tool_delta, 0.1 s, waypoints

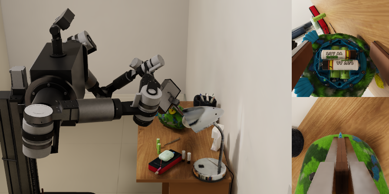R 164 984 1868, 62 78 10, -53 51 -67, 0. L 55 1029 2002, 13 33 -93, 38 85 36, 57. Camera 1083, 0 43 90, 100 0 0

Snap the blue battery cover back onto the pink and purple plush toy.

R500500500500500501500 L489498457502494493499
